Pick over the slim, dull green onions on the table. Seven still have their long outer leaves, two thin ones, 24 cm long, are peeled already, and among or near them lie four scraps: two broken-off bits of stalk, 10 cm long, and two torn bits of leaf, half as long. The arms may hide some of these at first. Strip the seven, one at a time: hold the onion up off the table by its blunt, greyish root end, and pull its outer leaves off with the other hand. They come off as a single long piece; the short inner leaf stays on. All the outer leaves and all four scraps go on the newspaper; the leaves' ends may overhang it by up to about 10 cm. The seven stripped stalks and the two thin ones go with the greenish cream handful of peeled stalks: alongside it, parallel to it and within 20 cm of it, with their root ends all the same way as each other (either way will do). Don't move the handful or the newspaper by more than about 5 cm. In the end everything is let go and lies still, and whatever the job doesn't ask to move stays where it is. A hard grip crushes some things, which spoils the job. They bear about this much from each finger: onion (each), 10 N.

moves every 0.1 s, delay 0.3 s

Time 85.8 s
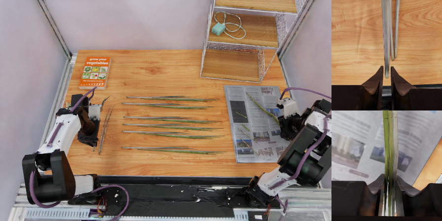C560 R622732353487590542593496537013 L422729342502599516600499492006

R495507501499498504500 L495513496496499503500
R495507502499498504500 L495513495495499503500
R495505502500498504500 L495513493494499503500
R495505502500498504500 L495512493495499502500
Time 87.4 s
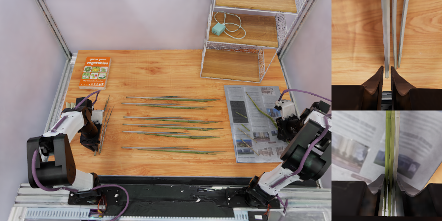C560 R620736353482590540592501539013 L421737340501600505600499493006

hold
hold
R501499500499500500522 L501500500500500499518
R501499500500500500522 L501500500500500499518
R501499500500500500517 L501500500500500499514
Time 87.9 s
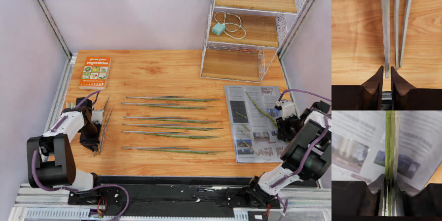C560 R620736353482590540592501539013 L420737340500600505600500493006

hold
hold
hold
hold
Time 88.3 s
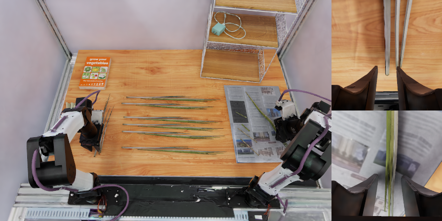C560 R620736353482590540592501538034 L420737340500600505600500493024

R499493501500498500500 L501498500500502500500
R498487501501497501500 L502496500501504500500
R493475500503493503500 L504491500502509499500
R487466499506489505500 L507486500502514499500
